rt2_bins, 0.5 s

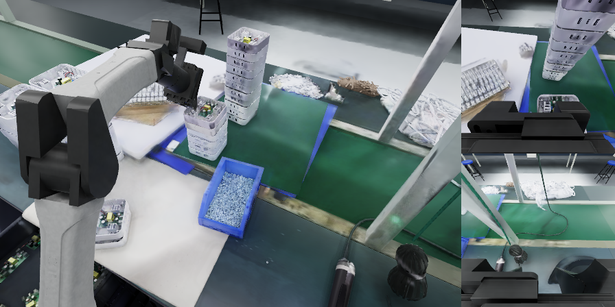R 343 -274 229, 75 2 -66, 2 -100 -1, 74. L 555 425 140, 70 3 -71, 5 -100 1, 23. Camera 82 59 585, 61 31 -73, 47 -88 2

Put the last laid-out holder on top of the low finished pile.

0 128 128 128 128 128 128 0 121 126 141 126 135 128 181
